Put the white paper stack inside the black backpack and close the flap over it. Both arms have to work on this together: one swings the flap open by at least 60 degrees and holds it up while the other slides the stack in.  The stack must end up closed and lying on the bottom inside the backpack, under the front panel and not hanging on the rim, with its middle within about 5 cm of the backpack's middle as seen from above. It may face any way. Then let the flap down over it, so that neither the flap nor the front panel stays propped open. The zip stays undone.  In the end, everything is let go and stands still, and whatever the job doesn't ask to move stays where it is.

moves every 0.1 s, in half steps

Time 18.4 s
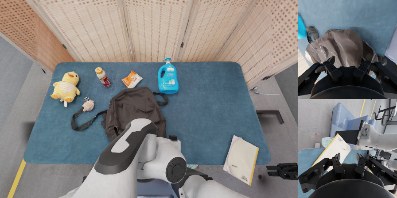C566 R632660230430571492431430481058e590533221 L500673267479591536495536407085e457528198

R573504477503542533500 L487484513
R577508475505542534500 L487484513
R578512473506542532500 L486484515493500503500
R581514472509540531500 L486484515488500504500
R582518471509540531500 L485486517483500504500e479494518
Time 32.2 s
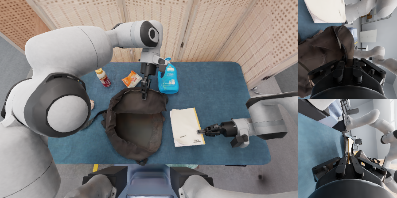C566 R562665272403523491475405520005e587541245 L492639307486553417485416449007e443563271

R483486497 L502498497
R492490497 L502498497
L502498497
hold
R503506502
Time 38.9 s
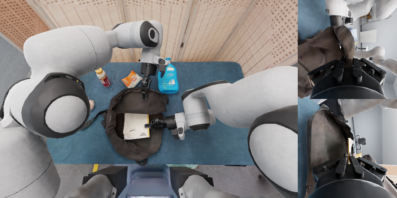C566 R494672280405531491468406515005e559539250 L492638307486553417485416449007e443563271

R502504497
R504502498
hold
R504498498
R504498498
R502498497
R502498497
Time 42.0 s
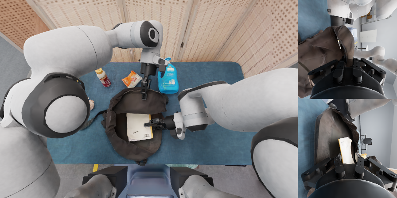C566 R495676280411545491454411508048e557536245 L492638307486553417485416449007e443563271

R493522489521488452500
R495520490522488450500
R496520491519490451500
R508510495512494465500
R518500497505498480500
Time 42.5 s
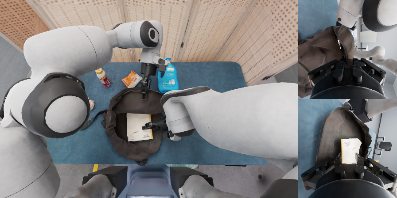C566 R495680279428569493432427493048e551532236 L492638307486553417485416449007e443563271

R540488504501502491500
R560482506
R575464509
R579446509
R562444506
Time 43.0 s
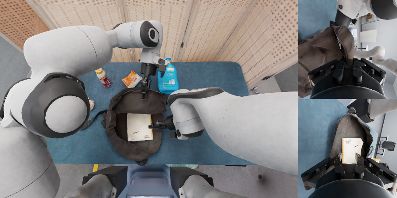C566 R505676280430571495430429493048e553529229 L492638307486553417485416449007e443562271

R557434503 L501502494506500501493
R555426499 L503504488511500502493
R556426497 L503506483515500502493
R564424502 L505512470524500503493
R571426504 L505516458530498505493
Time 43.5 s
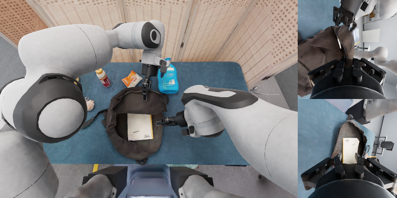C566 R515664282429570495430429492048e556525216 L493639306485559420485419443007e443558268

R571434507 L502516452533498504493
R576440510 L497518444535498505493
R580446512 L495520440537496504493
R579452514 L493522439536496506493
R583452521 L494526437539496505493
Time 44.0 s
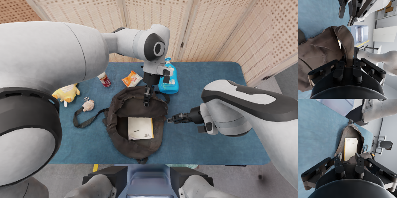C566 R529654284429570496430429492048e558524206 L495643299483574435486433428007e442545255

R586454528494498499500 L494528437539496505493
R585456529494498499500 L493528439536494506493
R589458532494498499500 L492530441536494506493
R591460531493498496500 L492532441536494506493
R588464529493498496500 L493532444535492505493
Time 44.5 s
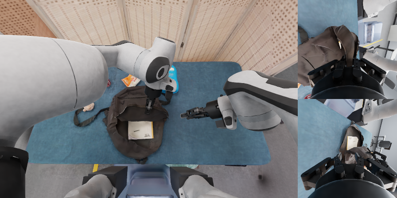C566 R543646288429570496431429491048e560524204 L496648292481586453485450414007e444534239

R582468527492498497500 L493540439541492506493
R574474525490498496500 L492546436546490505493
R555486518490498496500 L493552435550490507493
R538498514489498495500 L491550438548490506493
R524506508488498497500 L491540447541490506493
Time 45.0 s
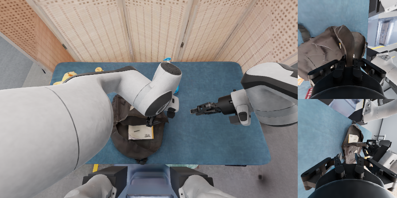C566 R552641291429570498430429491048e561524204 L498656283479595477486474404007e447528223

R518510504488496497500 L489534458534492507493
R518510504488496497500 L488530467529490506493
R518508504489496495500 L487528471525490506493
R516506508492498497500 L487526475520490505493
R512504507 L488524478518490504493
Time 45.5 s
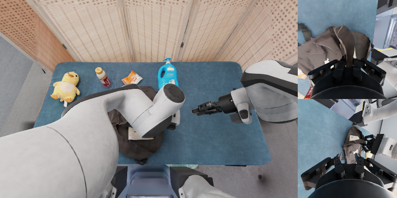C566 R553642292430571494430429493048e562524207 L498661279478597493486489402007e449526215

R505504503 L487516480514490504493
L487516480514490504493
L487516480514490504493
R497496498 L487518480516490505493
R497496498 L487514483512490503493
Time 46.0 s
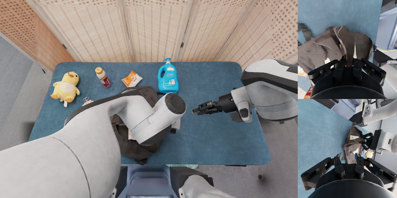C566 R554643292429571493430429493048e563525209 L498664278477597499487496401007e449526213

R497496498 L486510484510490504493
R497496498 L487508487506490501493
R497496498 L487508487505490503493
R497496498 L487508487505490503493
R498496499 L487508487503490502493
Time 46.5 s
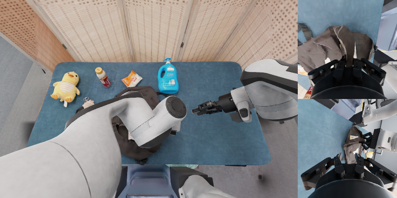C566 R554643292430571493430429493048e563525209 L498664277477597501487498401007e449526212

R499496497 L487508487503490502493
L487506490502492501493
L488506493501494503493
R500500496 L490504494
R499502494 L493504496
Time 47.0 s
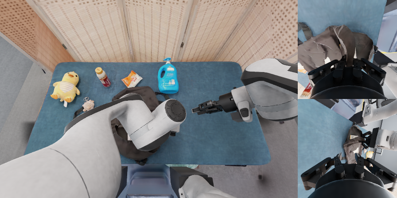C566 R554642293430571494430429493048e563524208 L497664276476597502491500400007e450526210

R499504494 L495504497
R498504496 L497502498
R499502497 L497502498
hold
hold
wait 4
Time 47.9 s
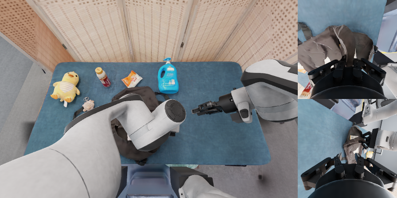C566 R554642292430571493430429493048e563524208 L497665276476597502491500400007e450526210

L498502499497500501540
L498502499497500501540
L498502499497500501540
L504498505499502497540
L511492512500502496540
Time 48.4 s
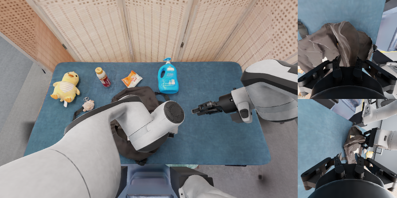C566 R554642292430571493430429493048e563524208 L495666274475597501492498400052e450526210

L513492513500502496539
L513492513500502496526
L511492512500502496513
L509494508
L506496506
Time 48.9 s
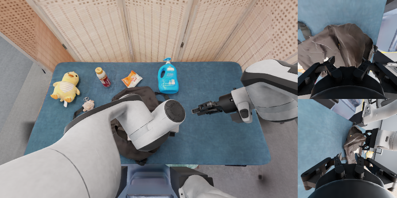C566 R554642292430571494430429493048e563524208 L497665276476597502491500400084e450526210

L502500501
hold
hold
L500502496
hold
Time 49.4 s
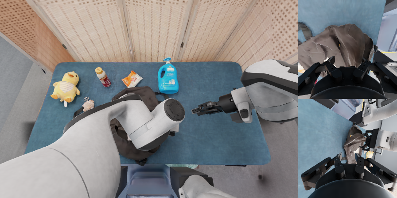C566 R554642292430571494430429493048e563524208 L497665276477597501490499400084e450526211

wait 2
L500506493502500501500
L500510488
L504520479506498501500
L506528468509498501500
L509540456513498501500
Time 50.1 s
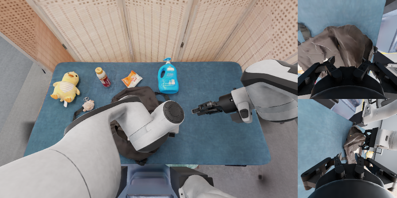C566 R554642292430571494430429493048e563524208 L497666275478597502491500400084e450526211

L507548450515498502500
L508552449512498503500
L510556450511498502500
L509552459
L510548464
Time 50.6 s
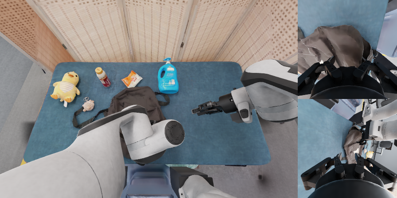C566 R554642292430571494430429493048e563524208 L497674268476597509492507401084e450526213

L509526470
L510508473
L507482478
L505462477
L498434485
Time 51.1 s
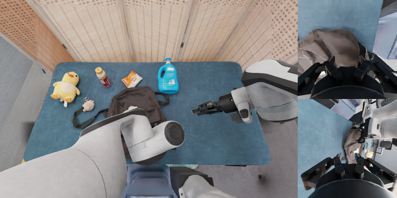C566 R554642292430571494430429493048e563524208 L500674264479598504494503400084e450527212

L486412492508504505500
L470392507512504507500
L455380519512504507500
L441378531510504506500
L435380537508502505500
